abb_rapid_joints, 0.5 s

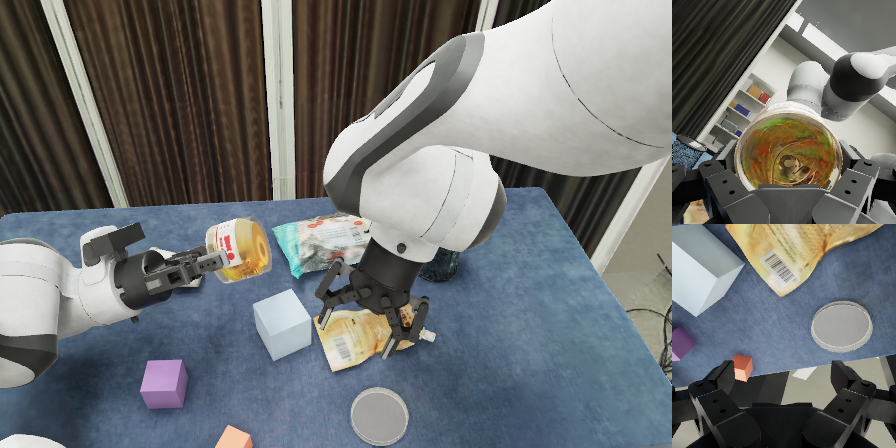R joints 4 -2 14 -149 35 131 -34, 340 -59 133, -30 35 -89, -37 -90 -23, 85. L joints 46 35 -27 -137 -74 81 84, 421 107 222, 8 -94 34, -83 12 54, 81. Camera -57 -3 722, 73 -5 -68, -4 -100 3
T_ROB_R: MoveAbsJ [4.0,-1.8,14.0,-148.9,34.7,130.6,-34.4], vmax, fine, tool0;
T_ROB_R: g_MoveTo 84.8;
T_ROB_L: MoveAbsJ [45.6,34.7,-26.8,-137.0,-74.2,81.2,84.4], vmax, fine, tool0;
T_ROB_L: g_MoveTo 80.6;

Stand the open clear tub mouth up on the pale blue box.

T_ROB_R: MoveAbsJ [1.3,-0.2,10.6,-140.4,49.5,114.6,-23.9], vmax, fine, tool0;
T_ROB_R: g_MoveTo 85.0;
T_ROB_L: g_MoveTo 40.5;
